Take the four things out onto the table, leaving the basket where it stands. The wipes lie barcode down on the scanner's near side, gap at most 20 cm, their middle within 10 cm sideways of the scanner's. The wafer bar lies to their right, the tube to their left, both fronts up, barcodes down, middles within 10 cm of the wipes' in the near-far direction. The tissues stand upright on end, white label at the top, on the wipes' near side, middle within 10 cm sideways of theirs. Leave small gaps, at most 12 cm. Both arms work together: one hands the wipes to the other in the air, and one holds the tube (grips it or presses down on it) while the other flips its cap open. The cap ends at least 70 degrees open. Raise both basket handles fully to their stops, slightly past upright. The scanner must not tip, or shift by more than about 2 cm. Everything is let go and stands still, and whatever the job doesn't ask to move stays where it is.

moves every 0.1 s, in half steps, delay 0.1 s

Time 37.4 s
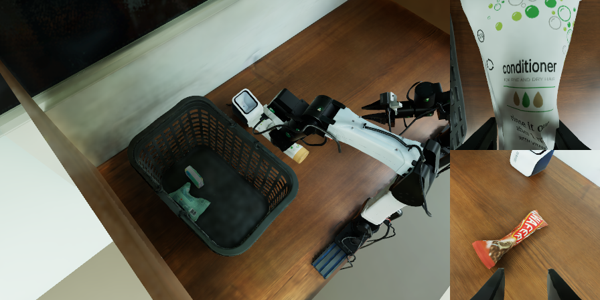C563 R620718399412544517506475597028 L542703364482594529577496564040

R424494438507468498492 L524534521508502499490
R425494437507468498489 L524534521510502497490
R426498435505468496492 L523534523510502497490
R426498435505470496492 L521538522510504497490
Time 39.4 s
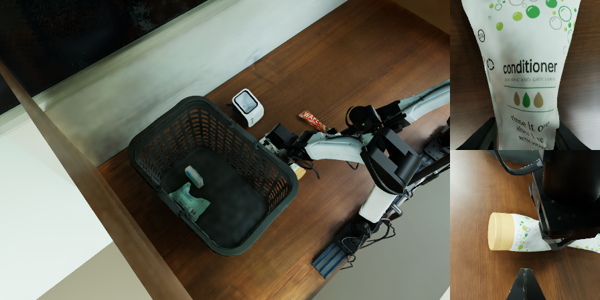C563 R577727363422556473450470582000 L552748369494594533579484559039

R481508472501488498500 L496496515
R481506472501488498500 L497496513
R482504474500490500500 L497498513
R487504477500492500500 L497498513
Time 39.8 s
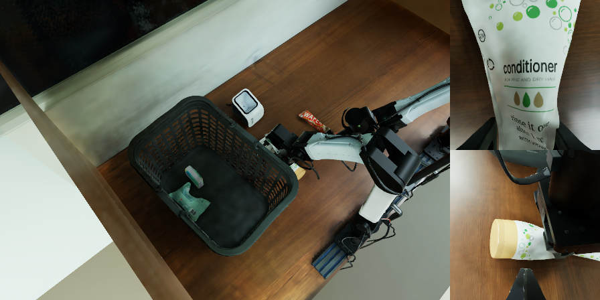C563 R575728361423557471448470580000 L552749369494594533579484559039

R492504481500492500500 L497496513
R492504484500494500500 L497496513
R491502485500494500500 L497496513
R491502485 L497496513
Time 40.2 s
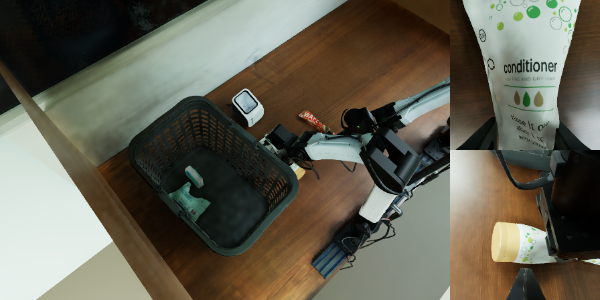C563 R575728360423557470447470579000 L552749369494594533579484559039

R491502485 L497496513
R497504488 L497496513
R499504492 L497496510
L497496510
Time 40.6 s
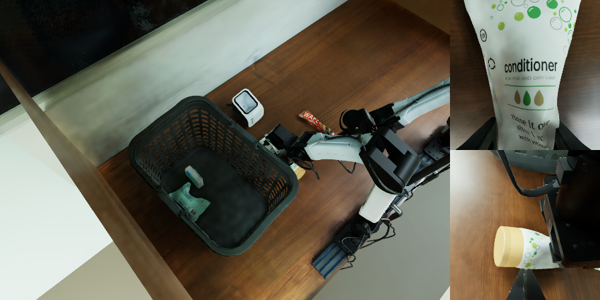C563 R574728359424557468445470578000 L552749369494594533579484559039

L497496510
L498496509
L497496508
L497496508
L497496508
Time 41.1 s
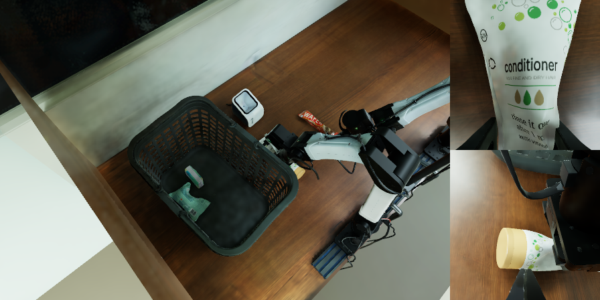C563 R574729358424557468445470578000 L552749369494594534579483559039

L499496504
L499496502
L499496502
L499496502
L499496502
L497496500
L497496500
L498496499
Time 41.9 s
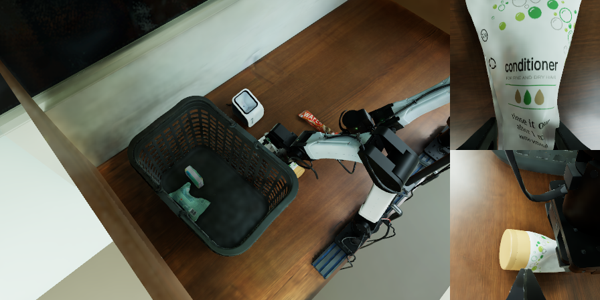C563 R574729358424557468445470578000 L552749371494594535579483559039

L498496499
L497496498
L497496498
L497496498
L497496498
R485508491 L497496498
R470516479500504500500 L497496498
R473516482 L497496498
R475516486500508500500 L497496498
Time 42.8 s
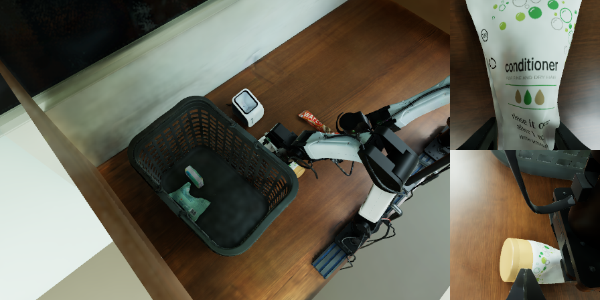C563 R571730355425557467444470577000 L552749371495594535579482558039

R471510492499510502500 L497498498
R468508493499510502500 L496496499
R477508497499510502500 L497498498
R488508503500508503500 L497498498
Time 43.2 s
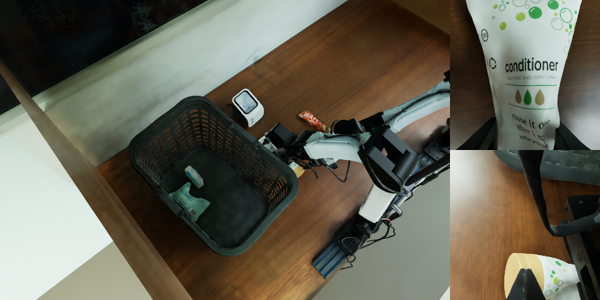C563 R568733352425557467444471577000 L552749371495594535579482558039

R492510507500508503500
R494514508500506500500
R497520508500506500500
R497516508
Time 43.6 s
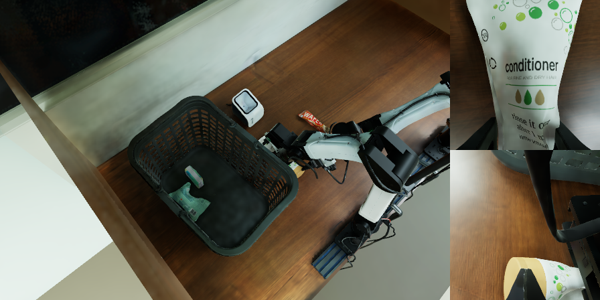C563 R567734352424557468445470578000 L552749371495594535579483558039

R499514507
R501518508500506500500
R502518507501506498500
R504520508501506496500
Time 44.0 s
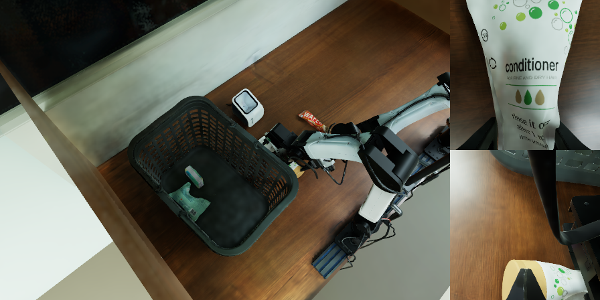C563 R566735352423555468445470578000 L552749371495594535579483558039

R505516509500506497500
R505516509500506497500
R505518509501506496500
R505518509501506496500
R505516509501506496500
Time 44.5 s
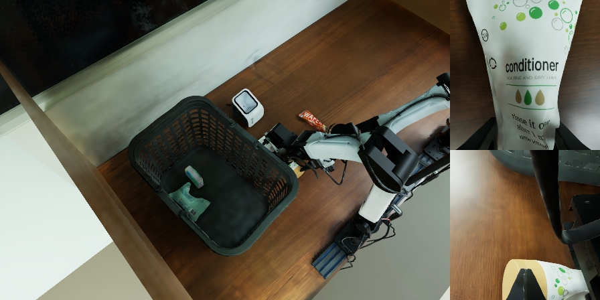C563 R566735352423555468446470578000 L552749370494594535579483559039

R507516508
R507516508
R507516508
R507516508
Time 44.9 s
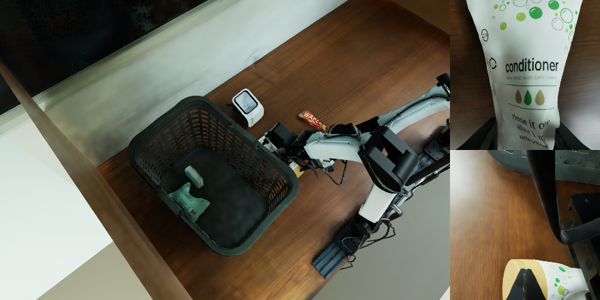C563 R565735352423555469447470579000 L552749371494594535579483559039

R507516508
R508516506
R506514505
R508514503
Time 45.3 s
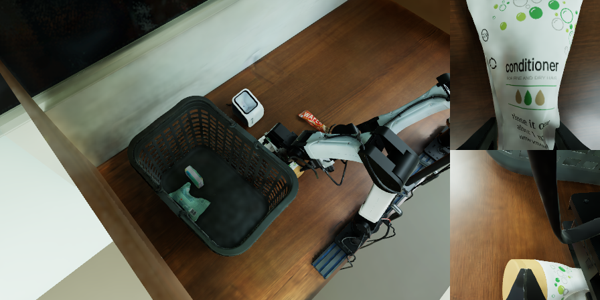C563 R565735352422555469447470579000 L552749371494594535579483559039

R508514503
R506514502
R506512502
R506512502
R506512502
R504510501
R504508501
R503508502
R503508502
R503508502
R503508502
R503506502
R503506502
R503506502
R503506502
R502506501
R503506502
R502506501
R504506498
R505506491
R508506486
R508504483
R509504482
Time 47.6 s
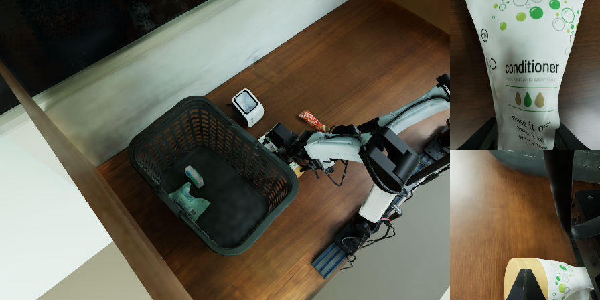C563 R566736351422555470448469579000 L552748371494594535579483559039

R511504476
R510504477
R509504479
R508504481497494498500
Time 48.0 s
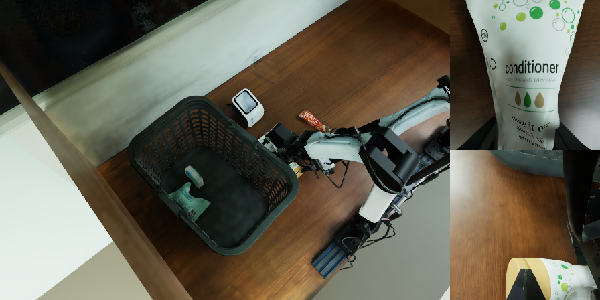C563 R566736351421555472449468580000 L552748371494594535579484558039

R509502482497494498500
R509502482497494498500
R508502481496494499500
R508502481496494499500
R509502482497494498500
R506502482497494498500
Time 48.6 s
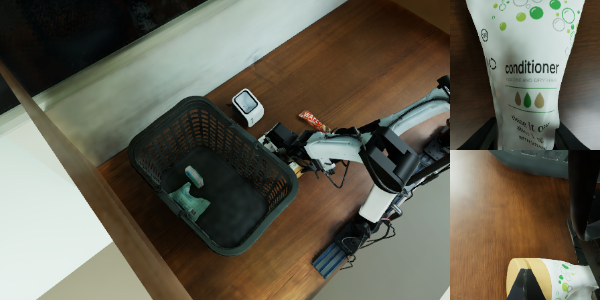C563 R566736351421555472449468580000 L552748371494594535580483558039

R506502482497494498500
R506502482497494498500
R508502483497494498500
R506502482497494498500
R509502479497494498500
R510502475497494498500
R510502475497494498500
R510502475497494498500
R508502476497494498500
R509500479497494498500
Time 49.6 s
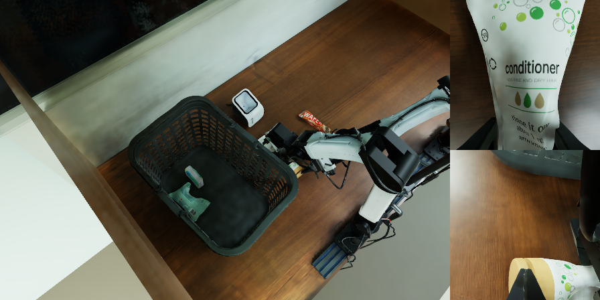C563 R567736350421555473449468580000 L552748371494594535580483558039

R509500479497494498500
R508500481496496499500
R506500482496496499500
R505500484496496499500
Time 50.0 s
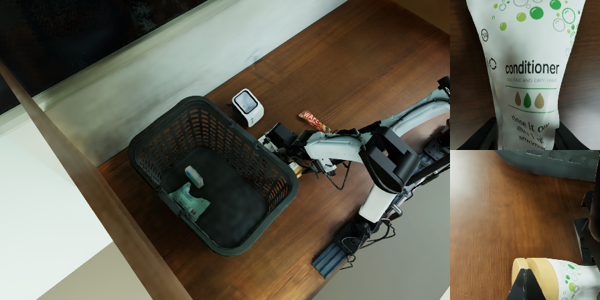C563 R567737350422555472449468580000 L552748371494594535580483558039

R504498485496496499500
R503498487
R501498488
R501498488
R501498488
R501498488
R501498488
R500498490
R500496490
R500496490
R501496488
R511502486
R519510485
